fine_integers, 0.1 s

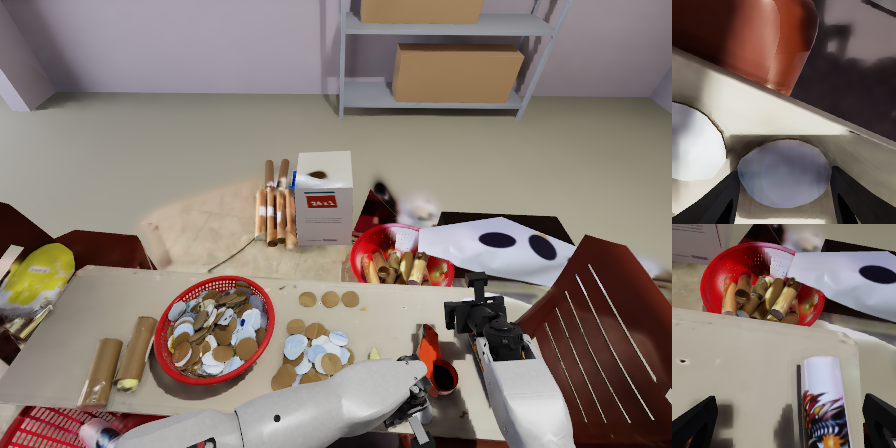R 587 -271 140, 77 -5 -63, 4 -99 13, 89. L 378 -88 14, -1 -1 -100, -36 93 0, 55. Base. Camera 158 60 880, 69 0 -73, 0 -100 1
58727,-27105,14027,27472,1418,12974,8931,37809,-8791,1406,5692,-30805,90,5517,0,0,0

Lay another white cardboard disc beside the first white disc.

58732,-27124,14034,27463,1420,12984,8931,37688,-8878,1352,5632,-30836,67,6164,-4,-4,3
